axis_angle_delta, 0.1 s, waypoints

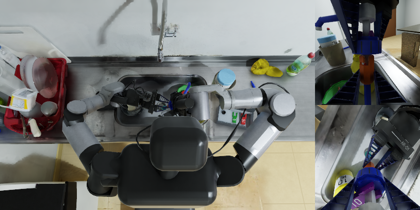R 310 -51 273, 24 30 -93, 80 47 36, 56. L 325 -37 227, -23 -97 -2, -96 23 -16, 28. Camera -18 29 1218, 33 0 -94, -1 -100 0

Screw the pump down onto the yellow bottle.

right position: 0.1 0.1 0.1; rotation: 0.22 0.30 -0.93 25.3; gripper: 1.5
left position: 0.0 0.0 0.0; rotation: -0.65 0.75 -0.12 0.2; gripper: 0.0
